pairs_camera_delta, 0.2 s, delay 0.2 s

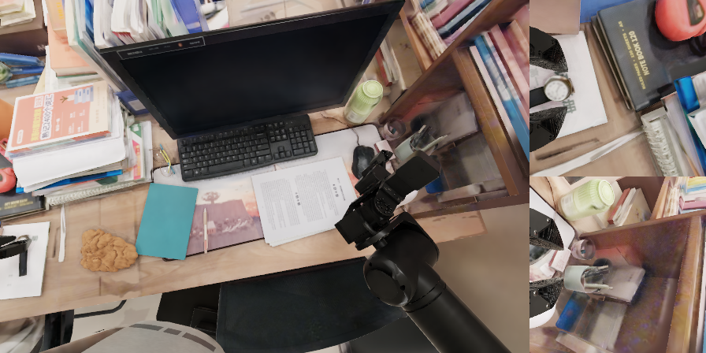R 320 -36 597, 60 -44 67, 70 69 -18, 35. L -722 188 729, 6 -8 99, 98 18 -4, 45. Camera 780, 1 -25 -97

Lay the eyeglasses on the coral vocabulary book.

R: position x=+0 y=+0 z=+0 grip=+1 | L: position x=+0 y=-3 z=+0 rotation rx=+0.5 ry=+0.0 rz=+0.0 grip=+2
